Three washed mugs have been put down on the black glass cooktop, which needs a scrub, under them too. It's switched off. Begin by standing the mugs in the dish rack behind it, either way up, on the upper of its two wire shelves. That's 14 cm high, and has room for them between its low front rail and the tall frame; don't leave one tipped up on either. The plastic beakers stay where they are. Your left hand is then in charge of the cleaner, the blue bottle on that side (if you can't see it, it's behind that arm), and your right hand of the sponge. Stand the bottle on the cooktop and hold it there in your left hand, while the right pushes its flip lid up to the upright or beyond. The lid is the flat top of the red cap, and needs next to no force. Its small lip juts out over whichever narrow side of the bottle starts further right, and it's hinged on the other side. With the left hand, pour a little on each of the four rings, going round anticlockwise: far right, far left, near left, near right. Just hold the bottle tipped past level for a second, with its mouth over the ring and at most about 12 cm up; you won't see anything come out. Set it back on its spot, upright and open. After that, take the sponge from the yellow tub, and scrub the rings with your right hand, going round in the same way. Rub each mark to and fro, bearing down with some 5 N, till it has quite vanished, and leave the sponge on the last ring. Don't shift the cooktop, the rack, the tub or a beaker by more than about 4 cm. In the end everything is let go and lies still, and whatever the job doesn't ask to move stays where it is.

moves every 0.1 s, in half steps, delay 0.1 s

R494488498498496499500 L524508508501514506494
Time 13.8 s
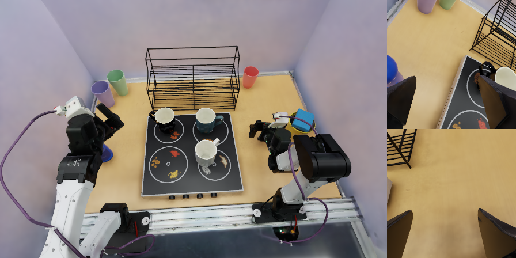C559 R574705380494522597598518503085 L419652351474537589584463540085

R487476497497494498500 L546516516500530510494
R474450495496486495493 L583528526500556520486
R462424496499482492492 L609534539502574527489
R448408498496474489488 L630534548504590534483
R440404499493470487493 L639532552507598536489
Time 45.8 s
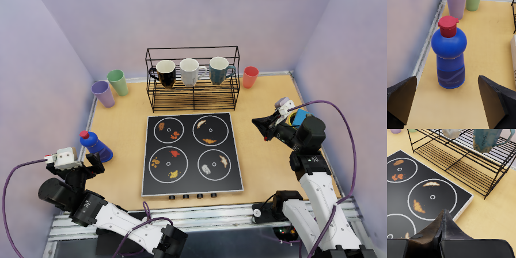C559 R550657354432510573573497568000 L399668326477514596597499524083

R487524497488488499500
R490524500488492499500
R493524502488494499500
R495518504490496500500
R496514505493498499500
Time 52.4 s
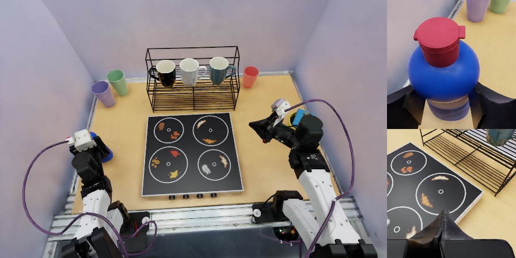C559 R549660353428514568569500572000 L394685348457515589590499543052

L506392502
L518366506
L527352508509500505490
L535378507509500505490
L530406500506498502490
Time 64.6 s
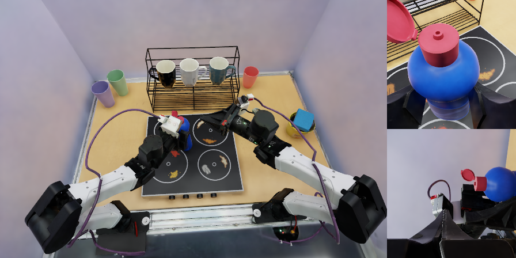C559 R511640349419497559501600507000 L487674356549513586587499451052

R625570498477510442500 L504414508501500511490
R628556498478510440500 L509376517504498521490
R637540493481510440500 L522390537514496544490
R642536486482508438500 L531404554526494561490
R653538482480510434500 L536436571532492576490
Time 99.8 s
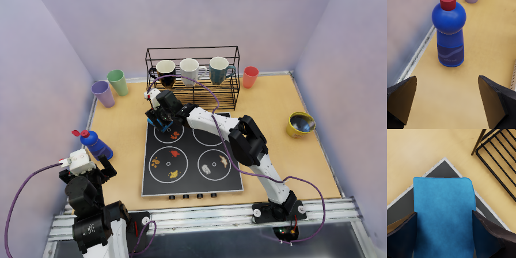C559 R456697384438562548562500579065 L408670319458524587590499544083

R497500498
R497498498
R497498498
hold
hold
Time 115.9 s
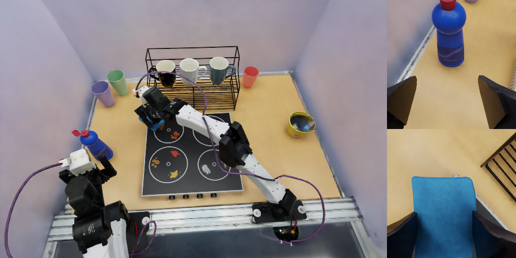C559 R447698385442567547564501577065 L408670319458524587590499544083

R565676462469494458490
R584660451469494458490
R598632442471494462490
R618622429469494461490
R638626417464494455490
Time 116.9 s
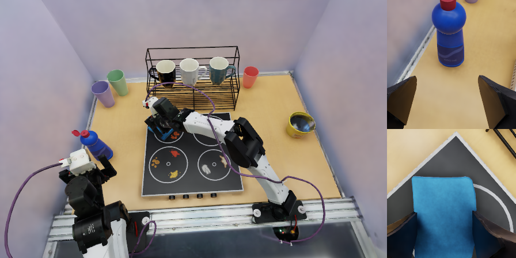C559 R457706378444570545562500578065 L408670319458524587590499544083

R515584514484498478490
R506580522488498483490
R496580535493498487490
R493584535491498488490
R493586535493498487490
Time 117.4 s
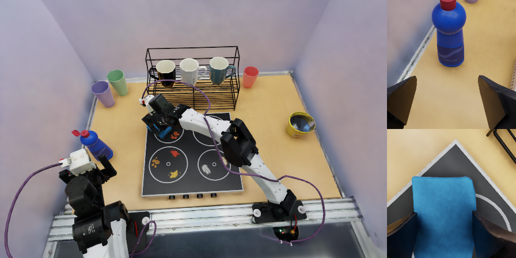C559 R453706381446572543563500578065 L408670319458524587590499544083

R541604496483498477490
R591624454471496462490
R620626433469496458490
R640626421466496453490
R651626412462498451490
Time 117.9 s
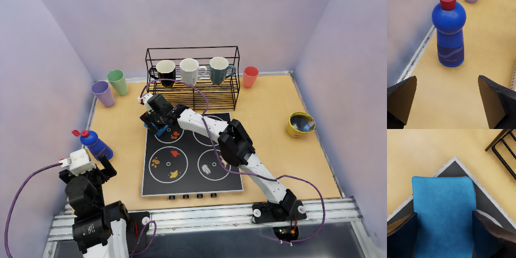C559 R452705383442568545562501578065 L408670319458524587590499544083

R657628409461498449490
R607616444471498460490
R558600477478498470490
R534594499481498475490
R517584513483500479490
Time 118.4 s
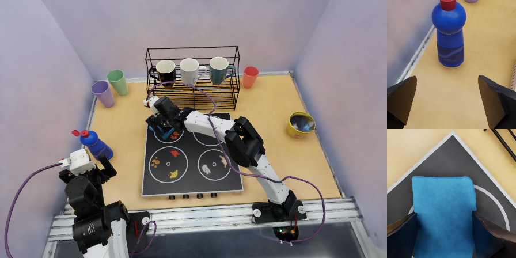C559 R457706379444571543562500579065 L408670319458524587590499544083

R507580523488500483490
R496580535491500488490
R493584535491500488490
R494586534490500487490
R541604496481498475490
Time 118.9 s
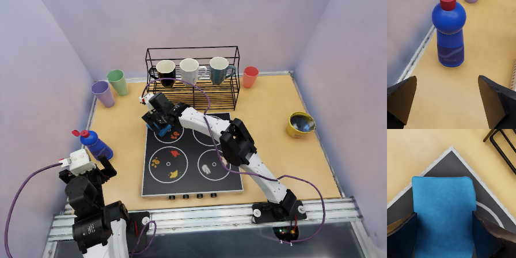C559 R452706384445572543562501578065 L408670319458524587590499544083

R591624454471498462490
R622626430469498458490
R644626419464498455490
R653626411462498451490
R655630410461498449490
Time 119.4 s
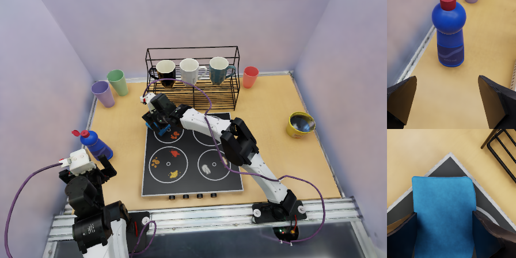C559 R455705382443569545562500579065 L408670319458524587590499544083

R625600430467498457490
R600572446473500466490
R567518466483500479490
R541462483496500495490
R557452466498500499490
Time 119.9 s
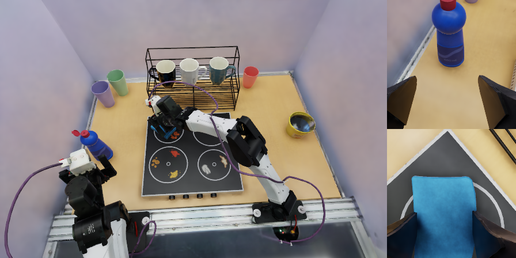C559 R461705378445572543562500579065 L408670319458524587590499544083

R569448450503500502490
R572450447504500505490
R556450457507500508490
R531460483507500511490
R519478495507502508490
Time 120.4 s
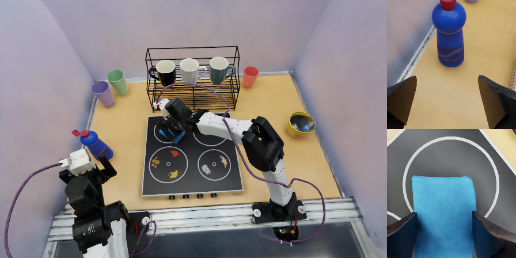C559 R472699370445572543562500579065 L408670319458524587590499544083

R511488499504502505490
R510490500
R510488500
R510488500
R510488500
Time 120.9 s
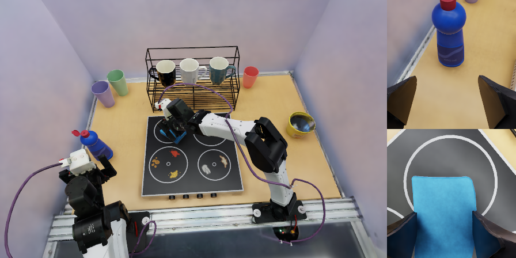C559 R472700370445572543562500579065 L408670319458524587590499544083

R506484502
R502486501
R499492502
hold
R501508498
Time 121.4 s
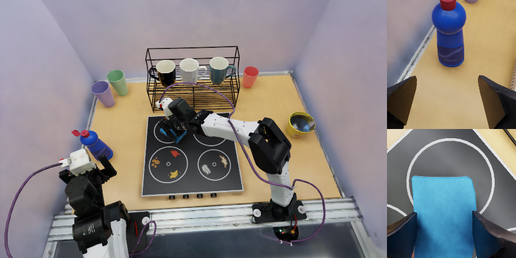C559 R472697370443569545562500579065 L408670319458524587590499544083

R502510497
R502508497
R502508497
R501508498
R501506498
R501506498
R501506498
R473530509
R444554523
R473606502488498483490
R510648480476500469490
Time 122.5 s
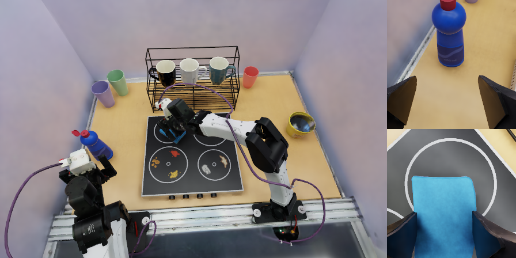C559 R470703372445571543562500578065 L408670319458524587590499544083

R552622452476500466490
R576604438476500466490
R598608422473500464490
R618610409469500458490
R630610401466500453490
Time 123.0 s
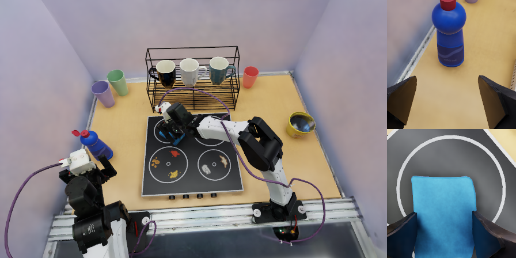C559 R472705370443569545562500578065 L408670319458524587590499544083

R635614397462500451490
R586600435471500462490
R538580471480500474490
R511574493483500477490
R494566508486500482490
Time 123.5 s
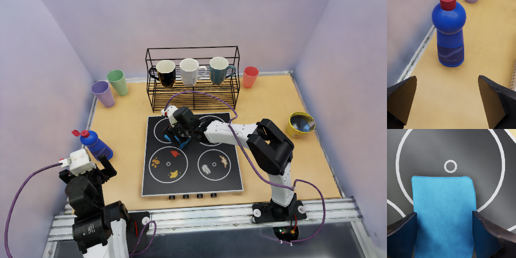C559 R476706366445571544562500578065 L408670319458524587590499544083

R485562519489500484490
R474558528491500488490
R467562530495498491490
R464564533495498491490
R515586491485498481490
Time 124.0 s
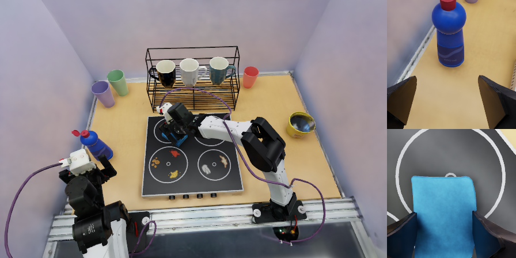C559 R472706370447573542562500578065 L408670319458524587590499544083

R564606453474498468490
R591608434474498465490
R612612420469498461490
R623608413469498458490
R633610406464498455490
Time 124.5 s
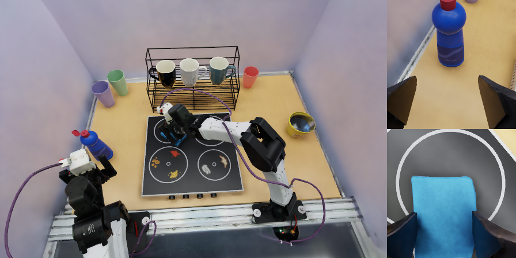C559 R473705369444569545562500578065 L408670319458524587590499544083

R591598439471498462490
R540580475480498474490
R514574498484498478490
R497566513488498480490
R487562523489498484490
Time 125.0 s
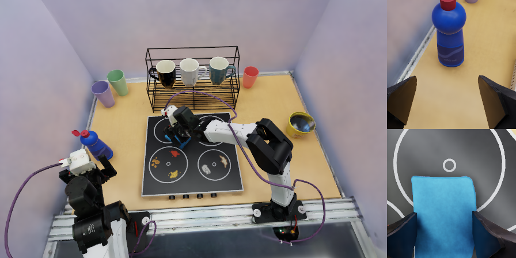C559 R476706367446573542562500578065 L408670319458524587590499544083

R476558534493500489490
R469560540495500491490
R469564540496498492490
R516584502488498480490
R565606459476498469490
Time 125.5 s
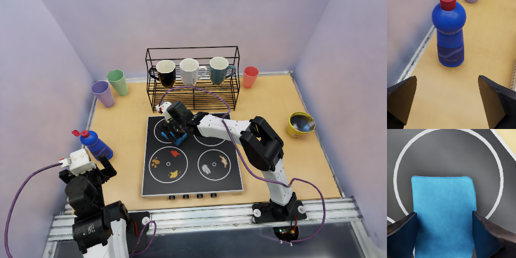C559 R472706371447574542563501578065 L408670319458524587590499544083

R592608440474498465490
R616612425471498462490
R626608418469498458490
R638608410464498455490
R613594423467498457490
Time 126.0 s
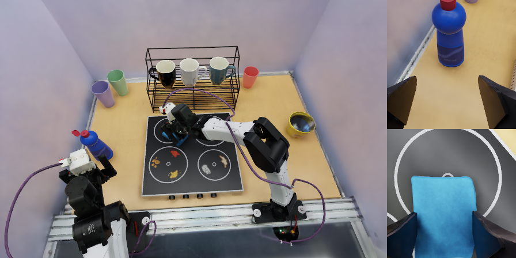C559 R476705368443570544562501578065 L408670319458524587590499544083

R583574438473498464490
R547534458484498475490
R521492473493498487490
R495466461499496494490
R470444454506496502490
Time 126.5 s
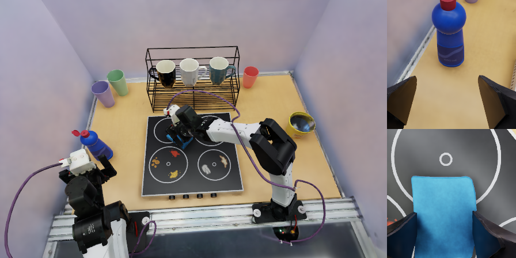C559 R480705365446573542562501578065 L408670319458524587590499544083

R450446431506492505490
R439448415507492508490
R451458426505494506490
R466472443
R486482472
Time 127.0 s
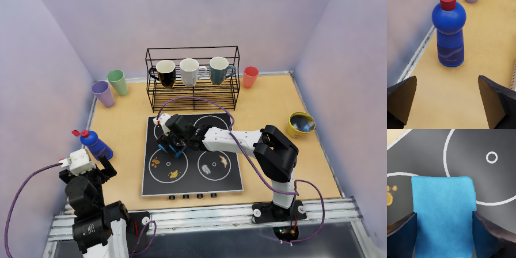C559 R470700350441571539556501583065 L408670319458524587590499544083

R499486492
R504486501
R504486501
R504486501
R503486500
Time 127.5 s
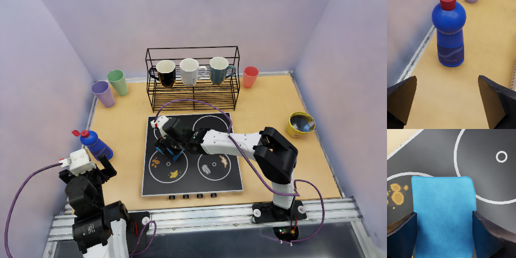C559 R470700349442571540558501582065 L408670319458524587590499544083

R502488501
R500492500
R498496499
hold
hold
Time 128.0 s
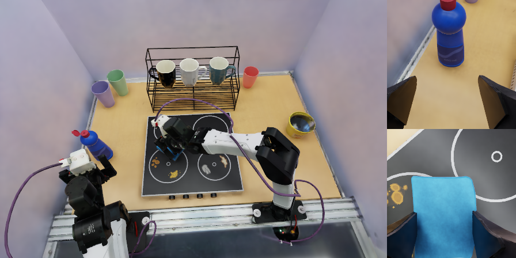C559 R470698349442570542559500581065 L408670319458524587590499544083

hold
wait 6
R495522514
R492546524
R521594506491498483490
R551646484479496466490
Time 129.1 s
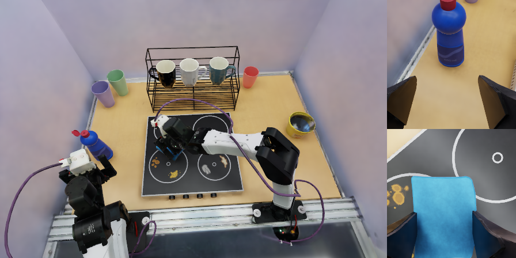C559 R469698350441569542558501581065 L408670319458524587590499544083

R577648459476496459490
R595628439477496462490
R605600427478496463490
R625602414475496458490
R633604410473496454490
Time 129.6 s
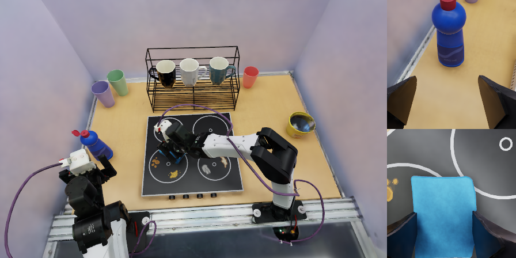C559 R474705347443571541558500581065 L408670319458524587590499544083

R631606409473496454490
R582588450480498467490
R535570487487500477490
R505564506491500483490
R488558516491500485490
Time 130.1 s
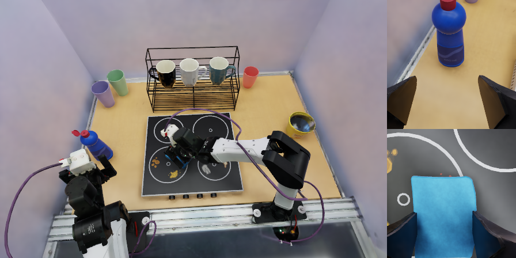C559 R479706343444573540558500582065 L408670319458524587590499544083

R474552523493500489490
R461548531496500495490
R458552531496498495490
R462556529495498494490
R513576493488498480490
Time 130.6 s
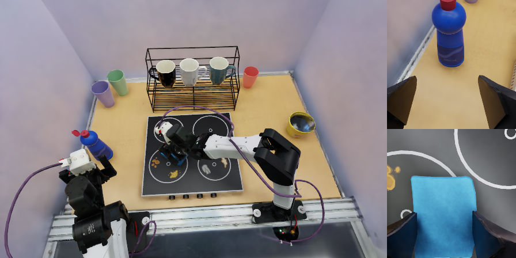C559 R473706347444573539558500582065 L408670319458524587590499544083

R566598455480498467490
R594600431478496463490
R615604417476496459490
R627600411476498456490
R631604409473498454490
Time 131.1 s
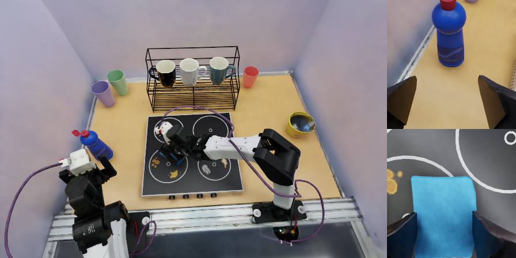C559 R475705344443571540557500582065 L408670319458524587590499544083

R582588450480500467490
R534570489489500479490
R507564508491500483490
R488558519493500487490
R473552525493500489490
